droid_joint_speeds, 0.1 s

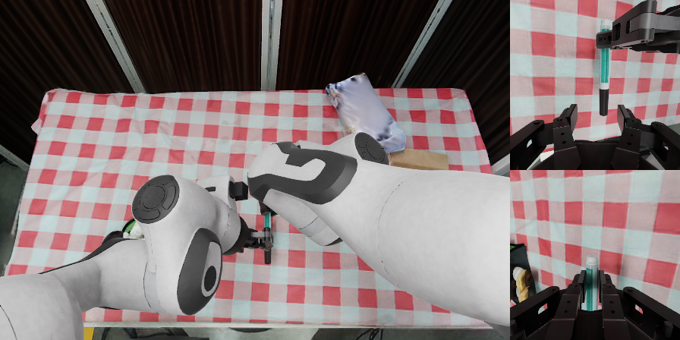R joints -31 2 59 -154 61 155 -75, 355 -18 94, -3 44 -90, 3 -90 -44, 14. L joints -45 -22 6 -172 -41 161 -50, 263 17 140, 3 -35 -93, 5 -93 36, 48. Camera 109 -7 895, 39 3 -92, 5 -100 -1

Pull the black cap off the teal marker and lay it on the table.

[-0.04, 0.01, 0.03, 0.00, -0.05, -0.01, 0.02, 1.00, -0.03, 0.21, -0.10, 0.08, -0.41, 0.09, 0.30, 0.44]
